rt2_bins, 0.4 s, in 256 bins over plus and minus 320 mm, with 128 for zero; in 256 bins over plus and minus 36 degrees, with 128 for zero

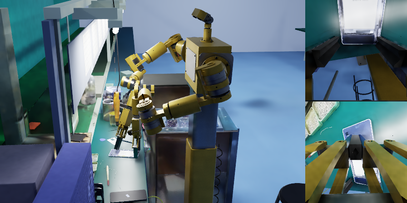R 460 70 39, 34 37 -86, -37 -79 -49, 0. L 348 113 15, 1 0 -100, -22 -97 0, 73. Camera 428 1713 912, -10 -93 -34, -99 10 0

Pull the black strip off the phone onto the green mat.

0 128 128 128 128 129 128 255 128 127 127 128 128 128 48
